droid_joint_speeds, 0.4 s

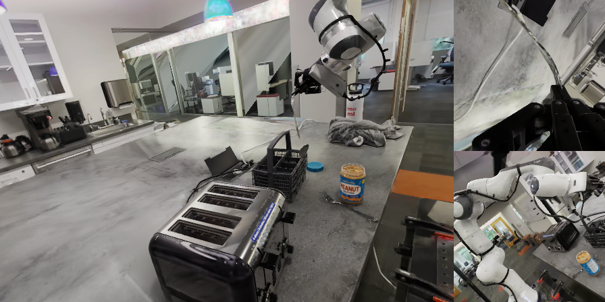R joints -24 6 -3 -120 92 166 -48, 618 -329 351, 81 -12 -58, 56 48 68, 2. Camera 222 571 502, 62 -70 -35, -77 -62 -14

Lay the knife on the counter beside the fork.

[-0.02, 0.00, 0.02, 0.00, 0.01, 0.00, -0.01, 1.00]
